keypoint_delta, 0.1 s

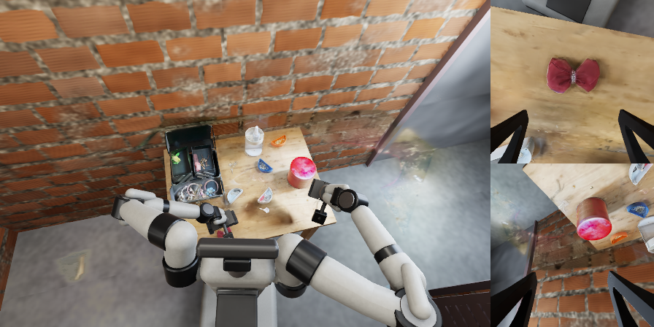R 310 880 414, 18 87 47, -93 0 37, 69. L -89 1187 377, -1 100 0, -92 -1 -39, 89. Camera 1267, 1 85 52, 100 -1 0

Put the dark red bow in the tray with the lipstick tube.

R500500500505500498496500502 L504534490497499498506500500
